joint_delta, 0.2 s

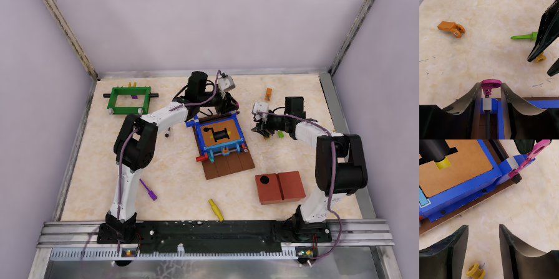R joints 3 97 53 -3 -50 -58, 395 -170 87, 40 79 -46, 91 -30 28, 36. L joints -31 128 96 10 44 15, 462 -97 134, 23 -94 -27, -97 -24 1, 23. Camera -159 -17 945, 49 3 -87, 0 -100 -3

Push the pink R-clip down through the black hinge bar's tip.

R500500500500500500501 L500506482519498500477
